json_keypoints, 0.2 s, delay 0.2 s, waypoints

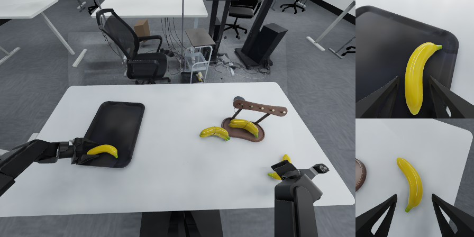R 254 -463 64, 24 -51 -83, -91 -42 -1, 75. L 379 451 31, 25 -67 -70, -93 -36 1, 63. Base. Camera 217 23 626, 51 0 -86, -1 -100 0
{"right": {"points": [224.7, -402.0, 163.5, 296.6, -443.0, 64.6, 210.8, -483.0, 64.1]}, "left": {"points": [348.8, 531.2, 115.0, 340.3, 436.0, 31.4, 417.5, 466.2, 30.3]}, "base": [0.0, 0.0, 0.000]}

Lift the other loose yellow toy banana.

{"right": {"points": [234.4, -415.0, 129.1, 306.1, -454.7, 29.5, 220.7, -495.6, 29.4]}, "left": {"points": [345.6, 545.2, 146.0, 336.1, 450.1, 62.1, 414.9, 480.0, 61.7]}, "base": [0.0, -0.3, -0.001]}
